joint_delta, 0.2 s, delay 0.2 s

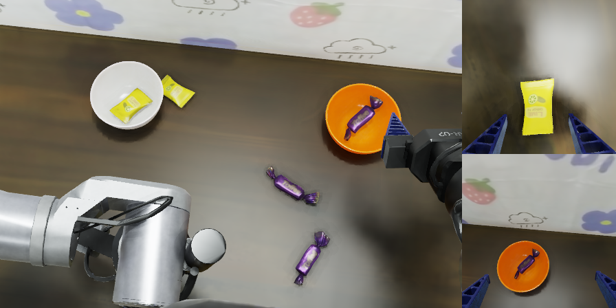R joints -12 -7 -6 -138 -14 88 -92, 442 -214 230, 80 13 -59, 15 -99 -1, 103. L joints -55 43 -77 -116 49 90 -73, 242 139 25, 5 20 -98, 96 -26 -1, 62. Camera 133 4 880, 33 4 -94, 12 -99 0

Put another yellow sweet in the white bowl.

L507498492517489485506501
